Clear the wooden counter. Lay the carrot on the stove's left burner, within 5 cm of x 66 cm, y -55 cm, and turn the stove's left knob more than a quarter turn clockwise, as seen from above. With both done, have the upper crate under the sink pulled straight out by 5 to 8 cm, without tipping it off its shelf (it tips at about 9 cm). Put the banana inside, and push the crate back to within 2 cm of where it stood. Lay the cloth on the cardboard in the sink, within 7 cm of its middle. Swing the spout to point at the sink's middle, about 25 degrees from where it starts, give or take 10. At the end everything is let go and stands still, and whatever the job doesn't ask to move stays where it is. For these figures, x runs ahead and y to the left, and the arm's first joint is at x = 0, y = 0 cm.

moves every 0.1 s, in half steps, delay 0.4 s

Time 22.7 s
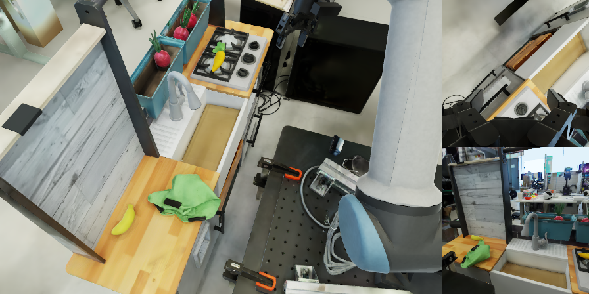C557 R551667452475595481418469453085

R453748438474552517500
R450754411472554520500
R451746386470554519500
R451730364467554519500
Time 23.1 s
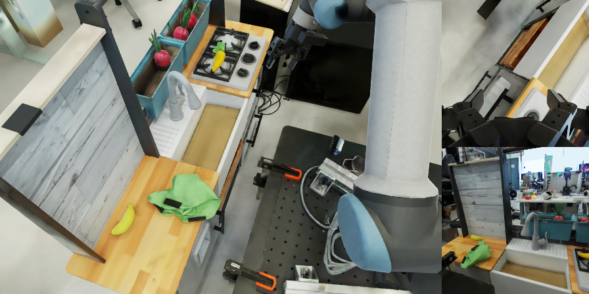C557 R545693452465592481413461471085

R453704350466552518500
R456674347466548518500
R460642351470540516500
R469610366474532514500
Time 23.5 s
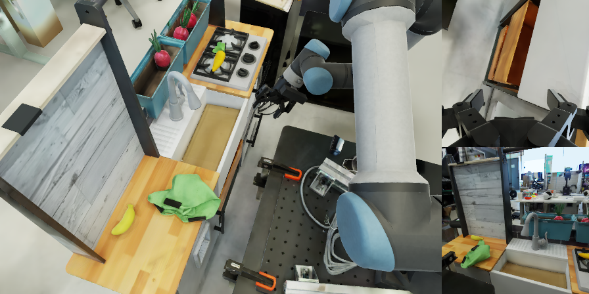C557 R536736437448584482414449508085

R476578391478524510500
R485548426485516505500
R493522462492508503500
R499510483
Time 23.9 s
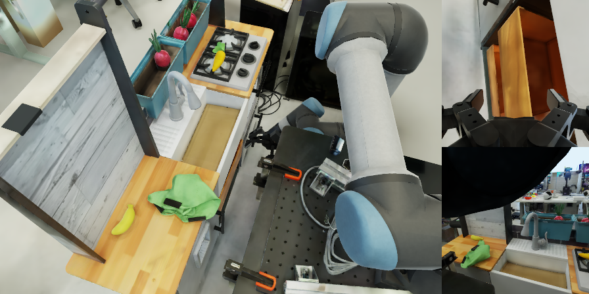C557 R528765412435574483427445540085

R501506490
R499506489
R501506490
R501506490
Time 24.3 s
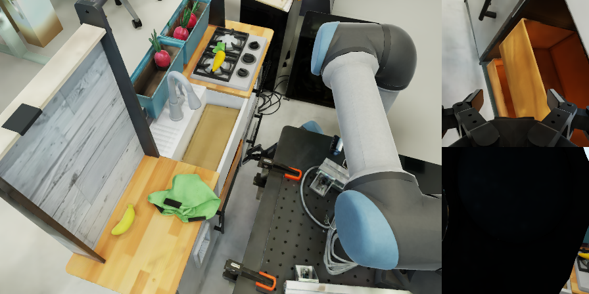C557 R526772401430570484434445551085

R501504493
R500502497
hold
hold
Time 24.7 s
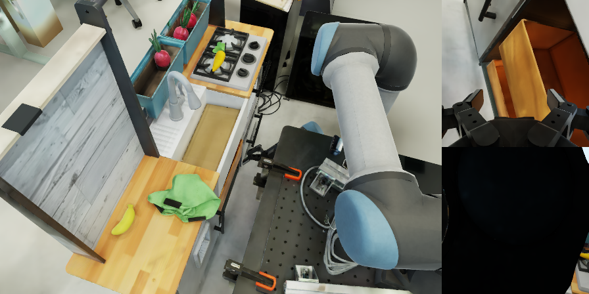C557 R526773400430570484434445551085

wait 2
R489506498502500501500
R479512500502502504500
R469516499502504507500
R470516501502504507500
R469516499503504508500
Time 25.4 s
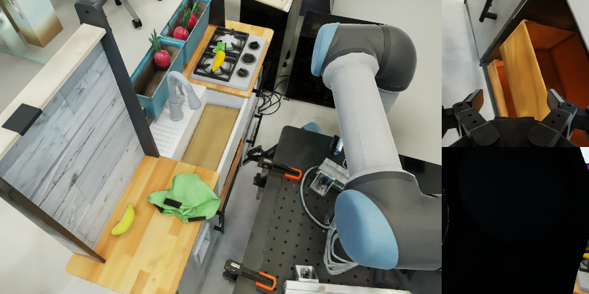C557 R526773400430569484434445552085

R469516502503504508500
R475512502502504507500
R476510503
R473510503502502504500
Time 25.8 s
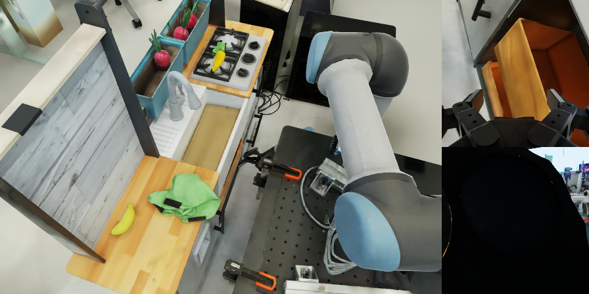C557 R521776400427567486437443552085

R468512504
R466512502502502504500
R468512504502502504500
R479508503
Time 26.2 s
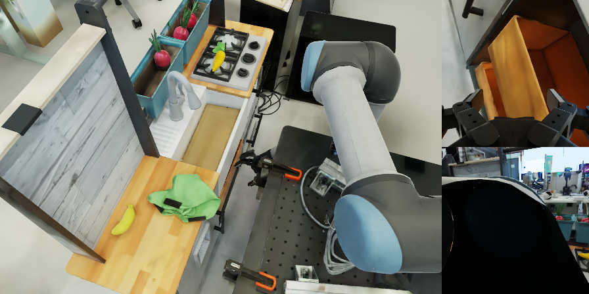C557 R517778400425565488440440553085

R482512503500500500500
R482518503
R480520501500498497500
R492524501498494490500
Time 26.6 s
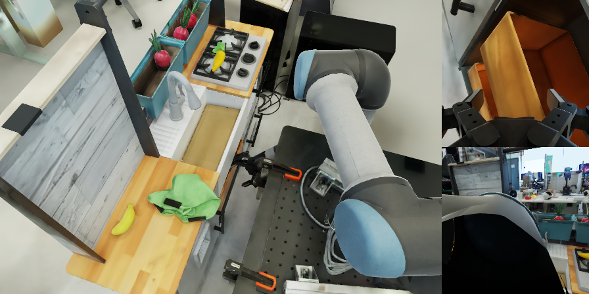C557 R511781400423563490442438553085

R500526500496492486500
R514522499494488479500
R525510498493488478500
R531500498494486476500
